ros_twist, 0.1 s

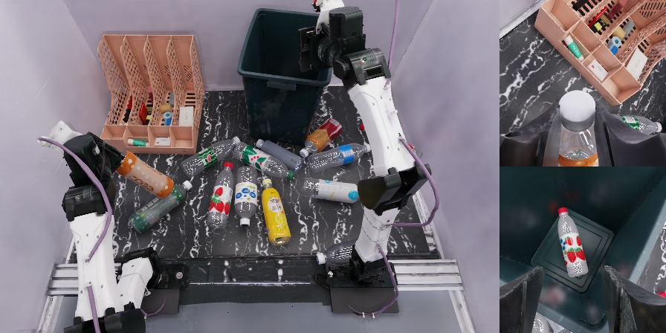R 491 -153 402, 87 25 -42, 29 -96 3, 53. L 262 390 287, 81 42 -41, 58 -71 41, 28. Camera -179 4 954, 51 1 -86, 0 -100 -2

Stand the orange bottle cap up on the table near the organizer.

right_twist: {linear: {x: 0.000, y: 0.000, z: 0.000}, angular: {x: 0.00, y: 0.00, z: 0.00}}
right_gripper: {position: 0.054}
left_twist: {linear: {x: 0.071, y: 0.091, z: 0.000}, angular: {x: 0.50, y: -0.05, z: -0.02}}
left_gripper: {position: 0.000}
